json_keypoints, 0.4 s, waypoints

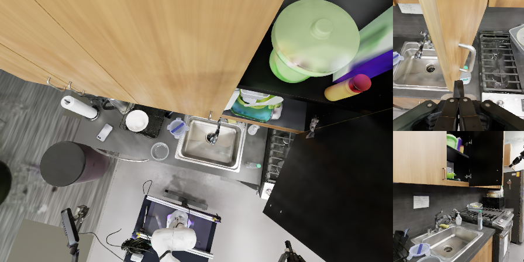R 248 -434 682, 78 10 -62, 11 -99 -2, 0. Camera 460 -4 1379, 18 5 -98, 27 -96 0
{"arm": {"points": [155.2, -446.3, 756.5, 247.2, -424.1, 682.0, 249.4, -444.0, 681.6]}}

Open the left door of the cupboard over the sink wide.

{"arm": {"points": [212.8, -466.3, 769.2, 299.8, -435.1, 691.9, 304.4, -454.5, 691.9]}}
